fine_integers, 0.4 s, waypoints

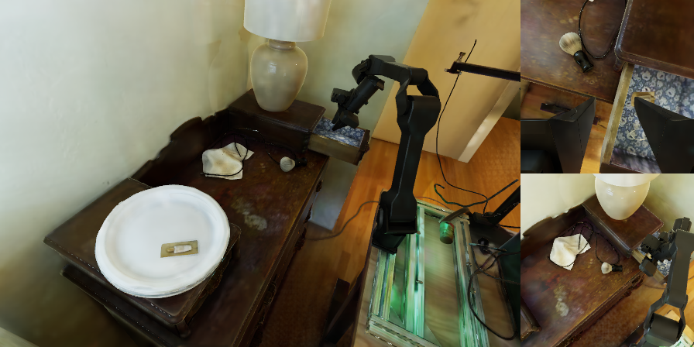R 263 -321 155, 41 10 -91, 28 -96 2, 45. Camera 162 551 610, 31 -69 -65, -89 -45 6
26328,-32097,15520,-29998,-4371,-6682,4481

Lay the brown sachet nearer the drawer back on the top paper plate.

26120,-40851,10722,-30031,-4344,-6449,4534
